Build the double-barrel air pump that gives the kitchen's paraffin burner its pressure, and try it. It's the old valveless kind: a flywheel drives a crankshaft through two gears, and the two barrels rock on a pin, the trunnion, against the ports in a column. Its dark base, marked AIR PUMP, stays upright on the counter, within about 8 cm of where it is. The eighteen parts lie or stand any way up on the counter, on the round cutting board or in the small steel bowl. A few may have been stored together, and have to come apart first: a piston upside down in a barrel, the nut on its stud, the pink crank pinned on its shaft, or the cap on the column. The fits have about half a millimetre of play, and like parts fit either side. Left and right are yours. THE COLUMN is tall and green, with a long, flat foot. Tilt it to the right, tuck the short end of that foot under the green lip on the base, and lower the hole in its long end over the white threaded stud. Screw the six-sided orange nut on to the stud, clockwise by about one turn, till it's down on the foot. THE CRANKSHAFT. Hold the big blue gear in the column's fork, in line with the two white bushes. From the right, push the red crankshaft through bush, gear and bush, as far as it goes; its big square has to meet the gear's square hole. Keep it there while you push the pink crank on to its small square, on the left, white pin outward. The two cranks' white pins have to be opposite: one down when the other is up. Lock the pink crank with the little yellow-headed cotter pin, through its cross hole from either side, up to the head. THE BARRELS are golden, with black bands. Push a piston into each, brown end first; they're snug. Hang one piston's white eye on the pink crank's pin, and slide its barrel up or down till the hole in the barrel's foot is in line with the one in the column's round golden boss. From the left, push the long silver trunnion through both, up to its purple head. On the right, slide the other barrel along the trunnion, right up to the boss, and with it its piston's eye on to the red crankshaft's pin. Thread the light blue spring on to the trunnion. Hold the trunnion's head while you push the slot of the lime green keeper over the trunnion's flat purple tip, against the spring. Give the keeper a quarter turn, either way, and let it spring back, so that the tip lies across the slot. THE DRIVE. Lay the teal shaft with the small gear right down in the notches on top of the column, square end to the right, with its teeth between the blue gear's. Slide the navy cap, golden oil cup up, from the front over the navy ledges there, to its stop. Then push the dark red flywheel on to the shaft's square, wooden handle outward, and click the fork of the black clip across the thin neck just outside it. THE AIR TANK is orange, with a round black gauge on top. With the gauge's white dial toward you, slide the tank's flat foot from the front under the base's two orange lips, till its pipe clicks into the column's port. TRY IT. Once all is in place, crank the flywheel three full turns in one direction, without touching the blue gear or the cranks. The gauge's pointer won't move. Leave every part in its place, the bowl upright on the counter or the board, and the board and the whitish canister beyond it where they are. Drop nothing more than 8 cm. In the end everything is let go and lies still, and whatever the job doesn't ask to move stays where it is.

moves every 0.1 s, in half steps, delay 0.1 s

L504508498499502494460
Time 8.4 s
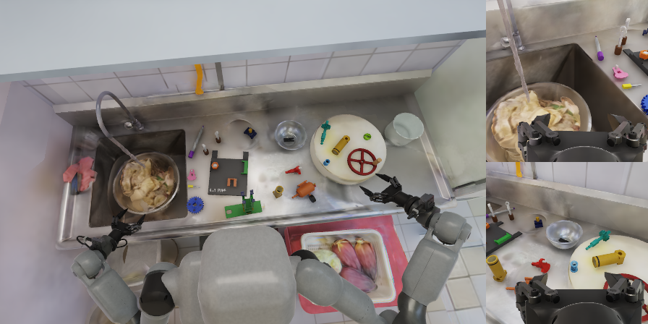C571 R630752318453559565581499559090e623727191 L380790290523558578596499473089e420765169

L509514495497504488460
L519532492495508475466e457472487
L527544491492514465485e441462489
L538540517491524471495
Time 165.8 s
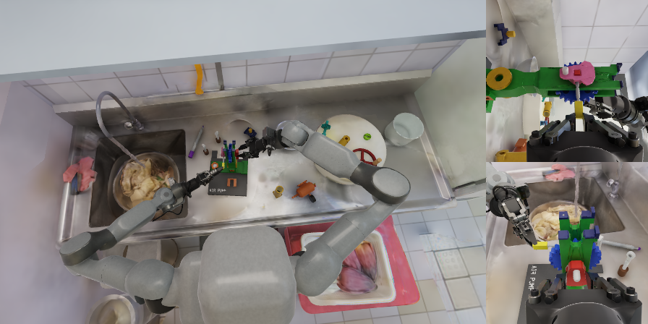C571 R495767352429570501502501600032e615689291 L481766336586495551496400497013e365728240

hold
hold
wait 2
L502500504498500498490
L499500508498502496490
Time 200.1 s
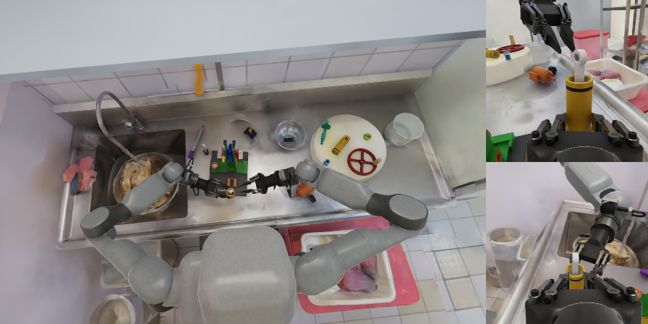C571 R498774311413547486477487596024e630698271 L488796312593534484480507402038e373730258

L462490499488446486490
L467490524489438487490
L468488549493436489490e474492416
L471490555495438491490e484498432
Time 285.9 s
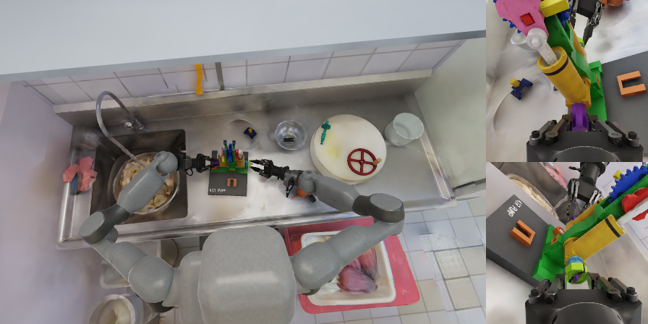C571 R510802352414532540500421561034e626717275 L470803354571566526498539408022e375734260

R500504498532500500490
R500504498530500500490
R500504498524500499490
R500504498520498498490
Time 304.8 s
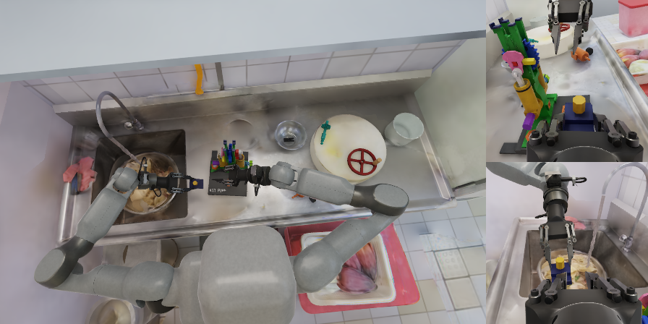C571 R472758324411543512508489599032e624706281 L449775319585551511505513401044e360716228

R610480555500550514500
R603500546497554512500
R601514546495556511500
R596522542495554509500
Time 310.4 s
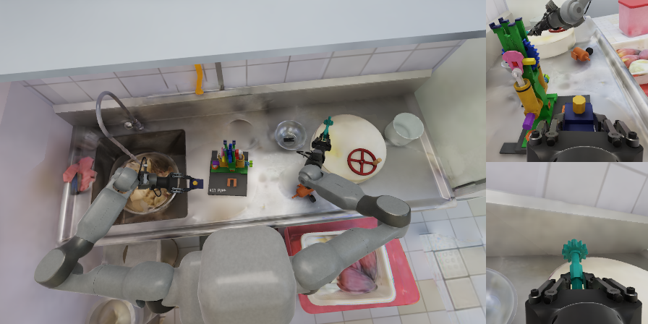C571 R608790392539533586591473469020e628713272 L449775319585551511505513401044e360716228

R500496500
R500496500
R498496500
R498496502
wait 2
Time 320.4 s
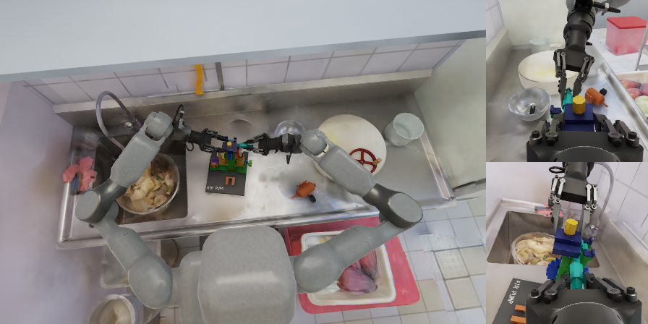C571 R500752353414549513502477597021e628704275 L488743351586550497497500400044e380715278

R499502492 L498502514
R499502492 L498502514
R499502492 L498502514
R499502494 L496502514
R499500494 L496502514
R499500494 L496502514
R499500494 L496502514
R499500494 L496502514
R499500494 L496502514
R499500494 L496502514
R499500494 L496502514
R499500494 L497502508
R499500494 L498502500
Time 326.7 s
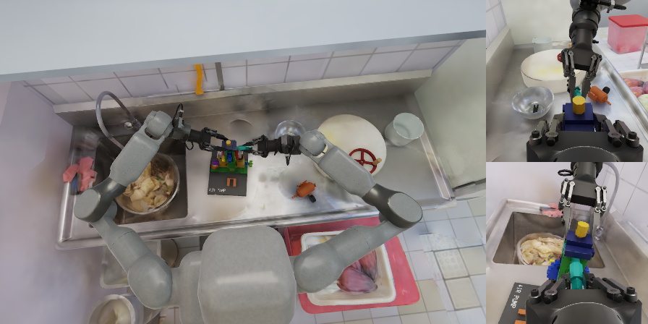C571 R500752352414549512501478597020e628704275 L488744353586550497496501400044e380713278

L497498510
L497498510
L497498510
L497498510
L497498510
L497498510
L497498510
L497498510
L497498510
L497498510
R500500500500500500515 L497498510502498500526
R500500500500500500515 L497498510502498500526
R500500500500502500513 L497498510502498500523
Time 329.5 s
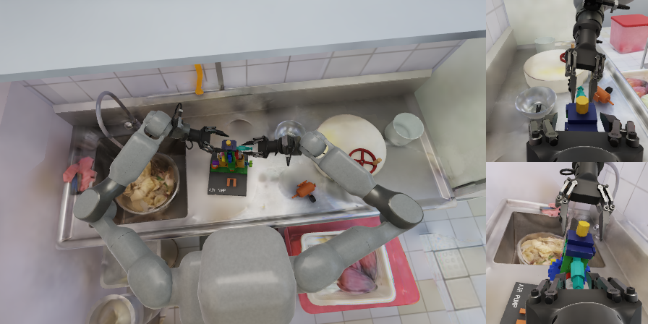C571 R502752351414549512501479598034e629704273 L486743354586550499497502400068e380712278

R563464497504500500500 L457472505
R592488505509496489513 L461474507
R614516509515494480513 L471480507
R629528515515494474509 L485490504
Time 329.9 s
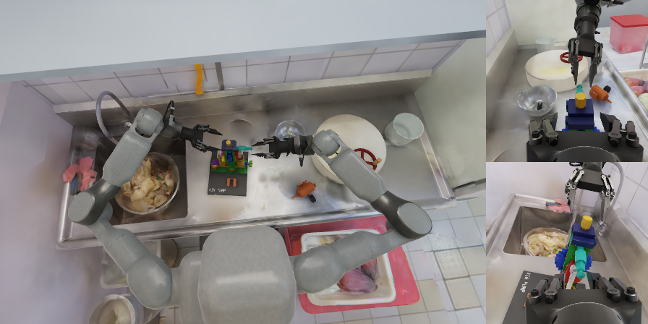C571 R517751350417555511495474596043e632703266 L480739354586550499497502400068e378710276

R636534512515494472500 L491494505
R635534516515494472500 L496496504
R635536514516496470500 L496496504
R636536512514496467500 L496496504e498484500
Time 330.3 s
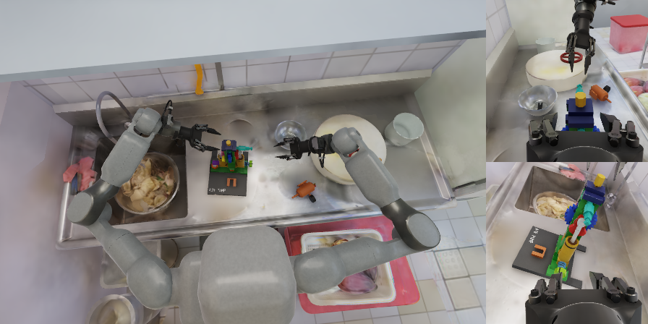C571 R540758351428568512484467593045e635702259 L479739354586550499498502400068e378710276

R634534510512494467500 L498498502e498482500
R634534510510494467500 L498502502
R632536510508494467500
R632536510506496466500
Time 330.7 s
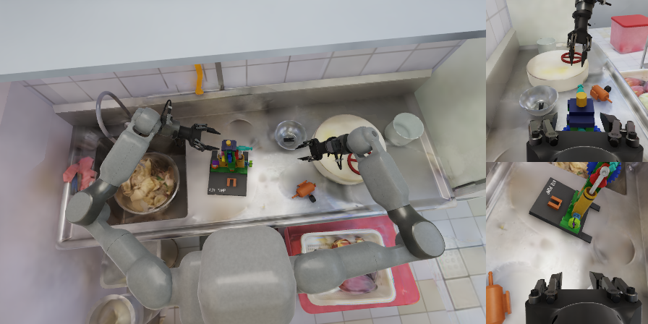C571 R566767351445583514470465589045e636702254 L479738354586550499498502400068e377708275

R630536507506496464500
R630538505504494464500
R629538503502494464500
R630538505500496464500
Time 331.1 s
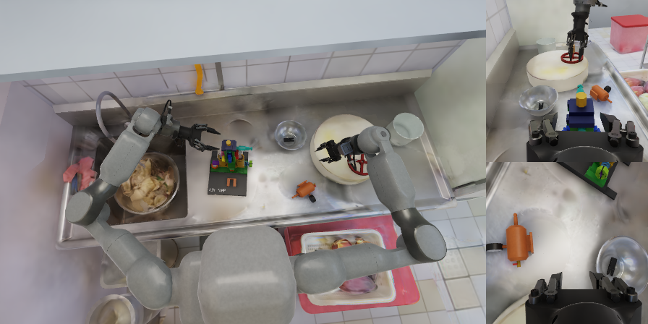C571 R592775352468593515457472586045e637702252 L479738354586550499498502400068e377708275

R628536505498498464500 Le500486502
R631538503498498464500 Le500484502
R629538503498496464500
R629540501498496466500
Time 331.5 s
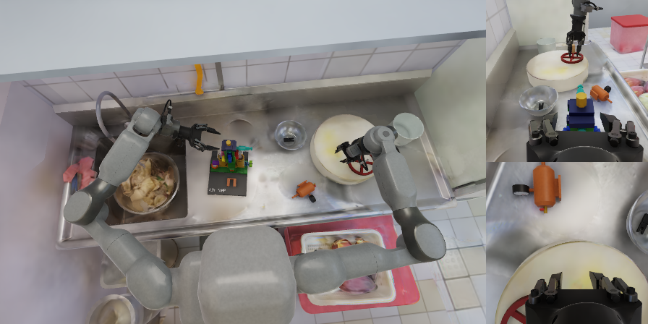C571 R621783354496599514448486584045e637702252 L479738354586550499498502400068e377706275

R629540503500498468500
R619540500499498472500
R609538497499498474500
R577528497500498482500
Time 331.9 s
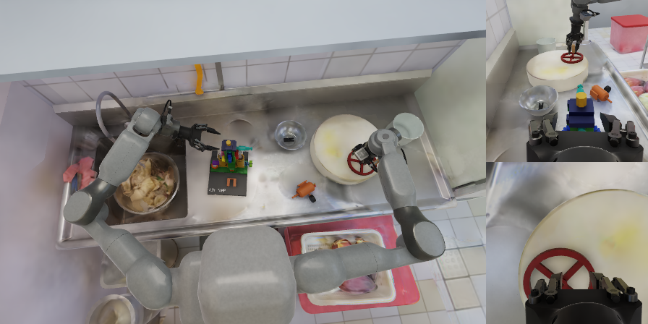C571 R645790355517597515444497583045e637702253 L479738354586550499498502400068e377706275

R549518496499500490500
R527508497
R514502498 Le500490502
R504500498 Le500490502
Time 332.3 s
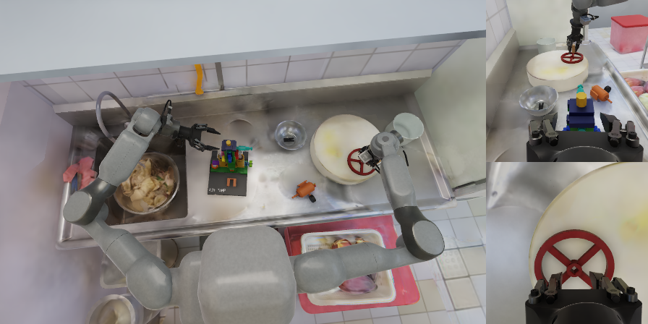C571 R651793354521597515444499583045e637702253 L479738354587550499498502400068e377706275

hold
hold
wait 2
R504510500
R504520502
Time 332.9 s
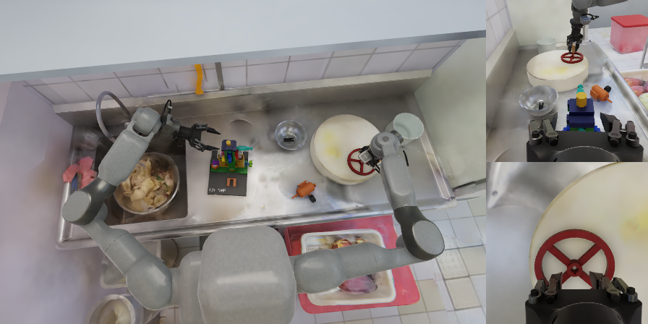C571 R651793354521597515444499583045e636702253 L479738354586550499498502400068e377705275

R506534503
R507542505498498500500
R510538503
R508530503
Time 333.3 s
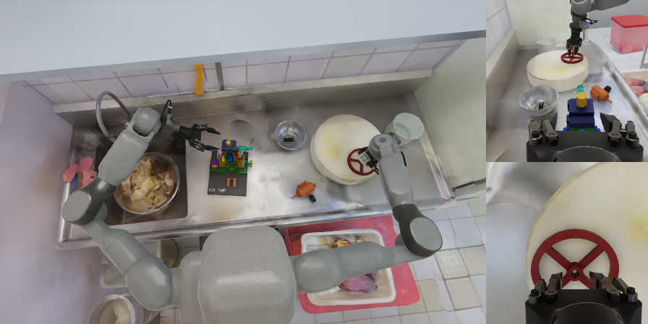C571 R652800355521597514443500582045e636703255 L479738354586550499498502400068e377705275

R504516502500500500460
R500506500500500500460
R500500500500500500465
R500500500500500500473
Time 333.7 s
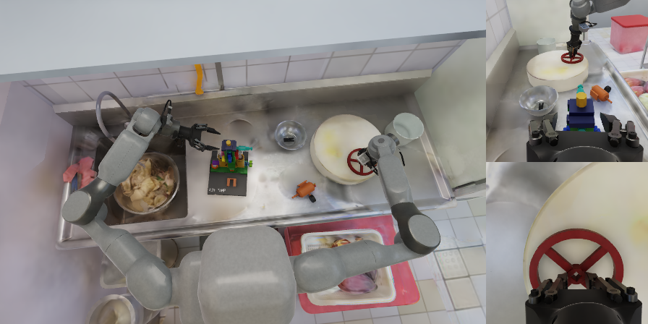C571 R653802355521597514443500582028e636703256 L479738354586550499498502400068e377705275

R500500500500500500473
R500500500500500500473
R500488500
R500478500
R497456506
R495442507
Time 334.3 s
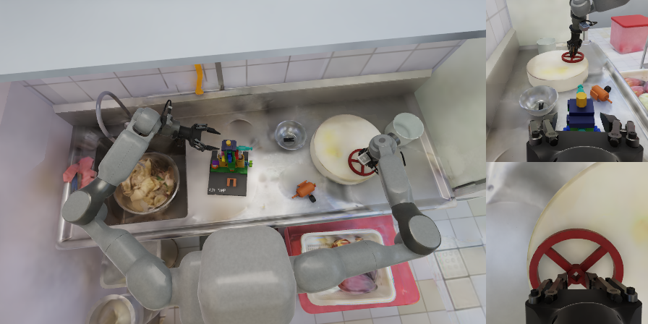C571 R653800354521597513443501582028e636703255 L479738354586550499498502400068e377705275

R495448509
R497460508
R497478506
R497488506
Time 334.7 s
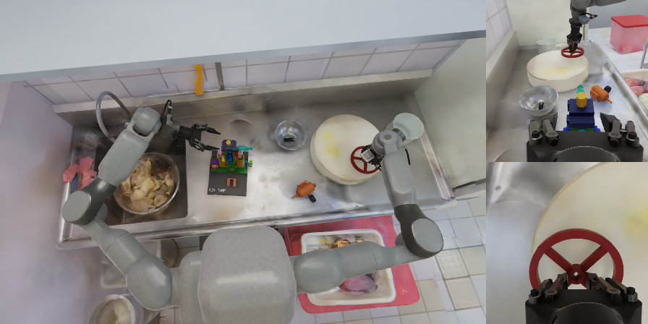C571 R653792355521597514443501582028e636702254 L479738354586550499498502400068e377705275

R496494504
R496494504
R498494504
R500496502
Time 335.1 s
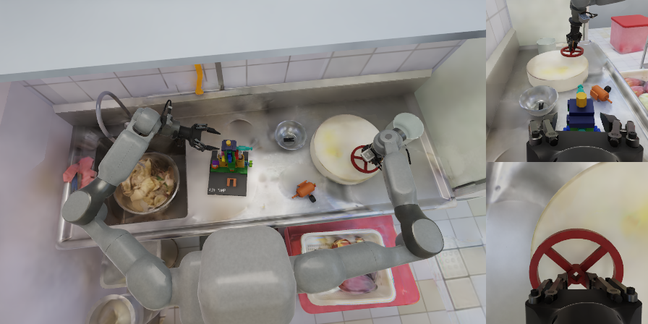C571 R653791355521597514443500582028e636702254 L479738354586550499498502400068e377705275

hold
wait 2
R486496500500500504490
R472492499501500508490
R439482501502500518490
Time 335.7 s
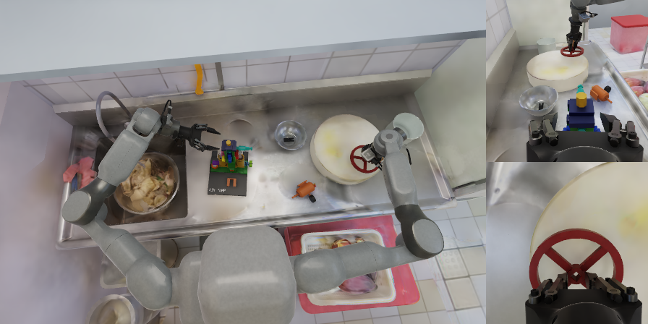C571 R651790355519597514443499582028e636702254 L479738354586550499498502400068e377705275

R416474498501502528490
R395466502502500534490
R385462500503500539490
R381462498503500541490
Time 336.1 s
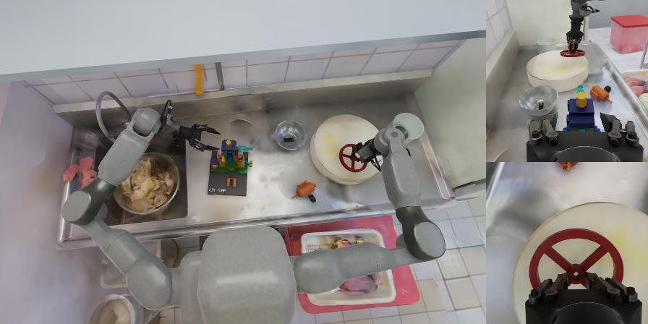C571 R629784355494599515446484582028e637702252 L479738354586550499498502400068e377705275

R384462496503500541490
R386464497501502542490
R384464496501502542490
R386464497499502542490
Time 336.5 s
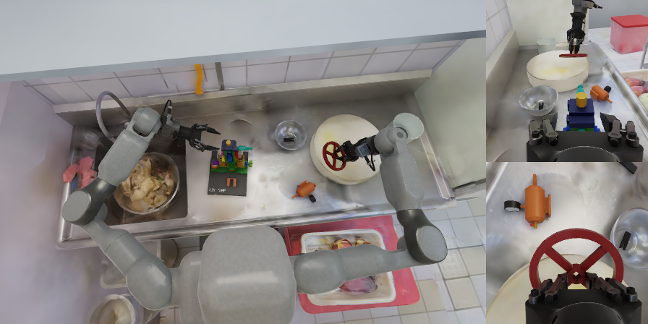C571 R607778354467593516453469582028e637702251 L479738354586550499498502400068e377705275

R384466496497502542490
R386468497495504542490
R380470494493502541490
R380472492489504541490
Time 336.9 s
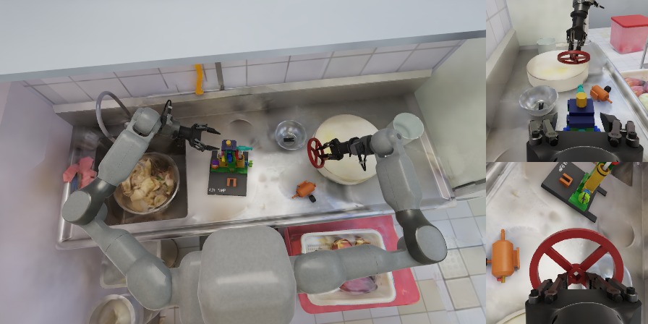C571 R580768354437576516468456584028e637702251 L479738354586550499498502400068e377705275

R380474492487504541490
R380474490485504541490
R380476490483504538490
R380476490479504538490
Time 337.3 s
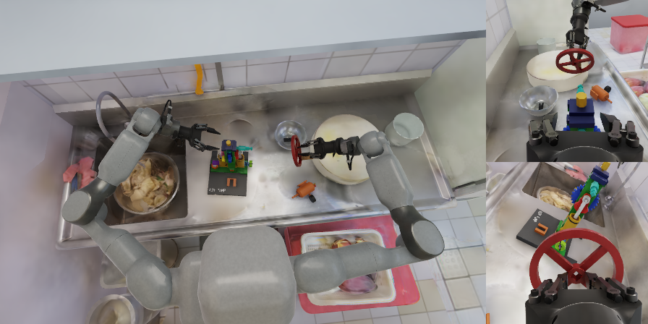C571 R559761353420558513483456588028e636702254 L479738354586550499498502400068e377705275

R378476490477504538490
R378476490475504537490
R379476488473504537490
R391484489476504529490
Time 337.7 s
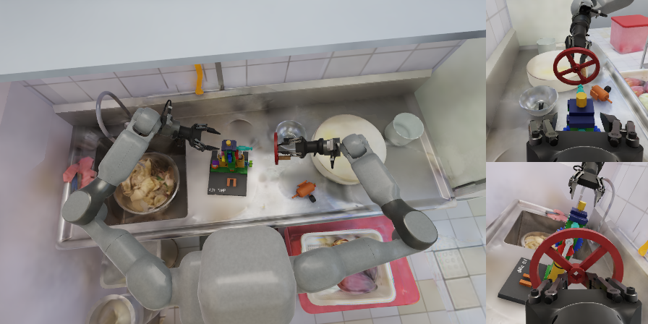C571 R532752353406532510500469595028e634704261 L479738354586550499498502400068e377705275

R402490490480502520490
R428498494489500511490
R448502494
R474506495
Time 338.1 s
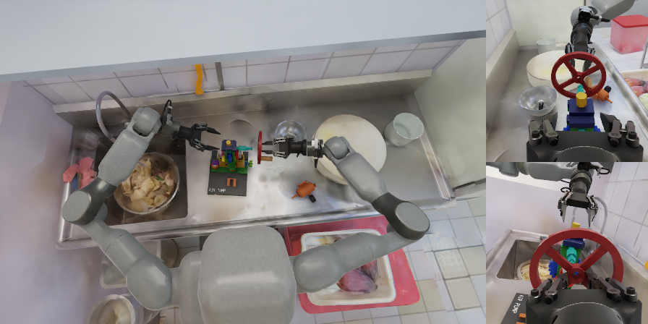C571 R518750352403524509504477597028e632705266 L479738354586550499498502400068e377705275

R491506495
R498508498
R500508500e497492506
R500506500e497492506
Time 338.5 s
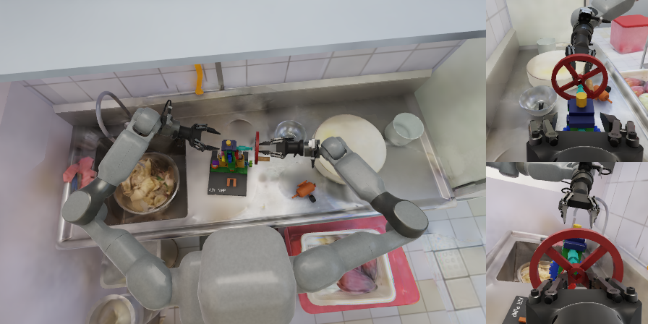C571 R516751351403524509503478597028e632705267 L479738354586550499498502400068e377705275

hold
hold
hold
hold
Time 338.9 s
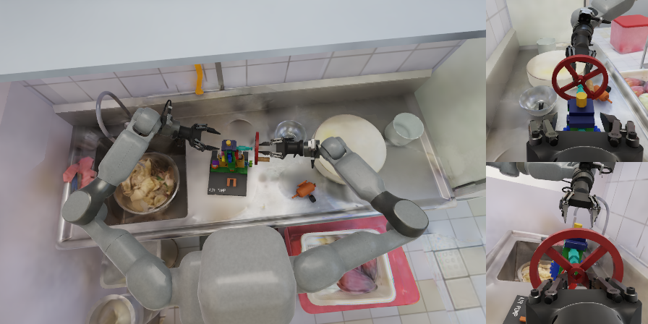C571 R516751351403524509503478597028e632704267 L479738354586550499498502400068e377705275

hold
hold
hold
R500502498
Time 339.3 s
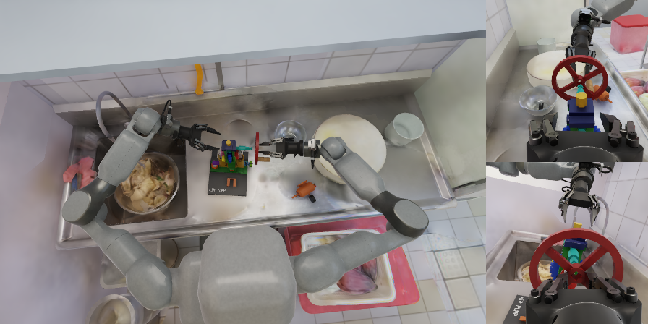C571 R516751352403524509503478597028e632704268 L479738354586550499498502400068e377705275

R500502496498502500490
R492502497
R486502496
R488500497
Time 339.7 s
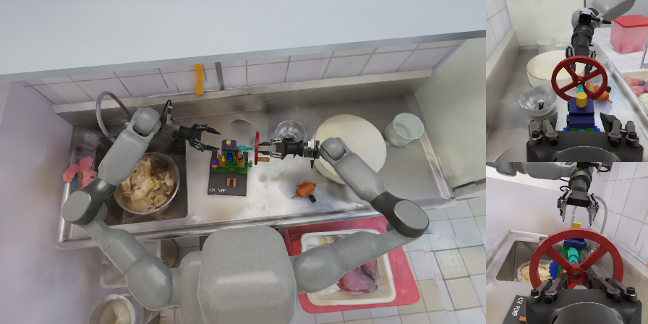C571 R515751352404524510505479598028e632704267 L479738354586550499498502400068e377705275

R489502495
R488502497
R485502494
R489502495
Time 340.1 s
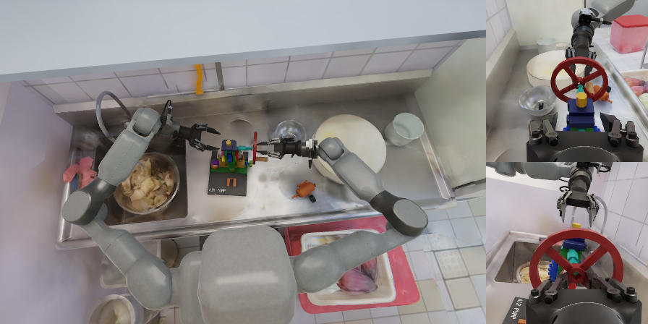C571 R513751352404524510505479598028e631704268 L479738354586550499498502400068e377705275

R489502495
R488502497
R491502495
R495502495
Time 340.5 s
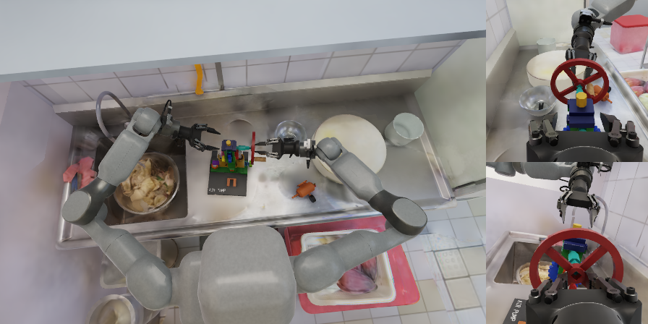C571 R512751352404524510505479598028e631704269 L479738354586550499498502400068e377705275

R498502498
R498502498
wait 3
R496500500500498500490
R494500501502494500490
R488500503
